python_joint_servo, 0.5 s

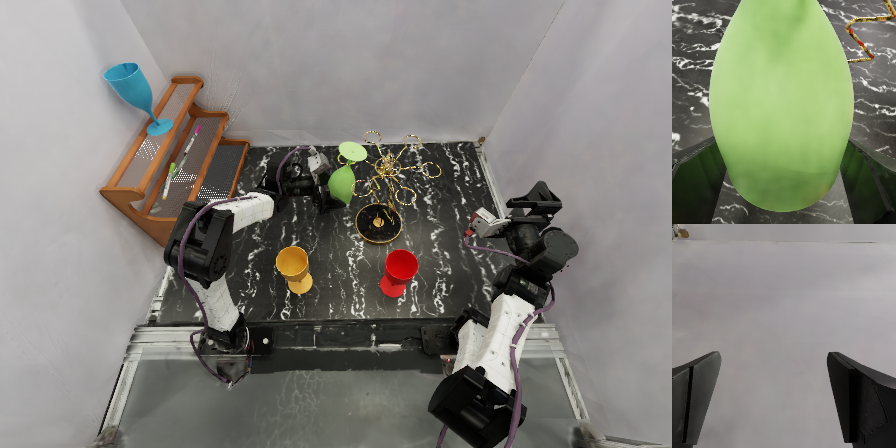R joints -38 36 24 12 -34 -90, 272 -430 291, 100 -6 0, 0 0 100, 88. L joints -20 107 64 23 57 11, 392 14 167, 20 -96 -20, -97 -22 9, 82. Camera -126 8 851, 51 2 -86, 0 -100 -3
right.servo_j([-0.657, 0.627, 0.418, 0.203, -0.593, -1.568])
right.gripper.move(0.088)
left.servo_j([-0.342, 1.864, 1.118, 0.400, 0.993, 0.190])
left.gripper.move(0.082)

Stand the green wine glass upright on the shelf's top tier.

left.servo_j([-0.337, 1.827, 1.124, 0.349, 1.007, 0.243])
left.gripper.move(0.061)
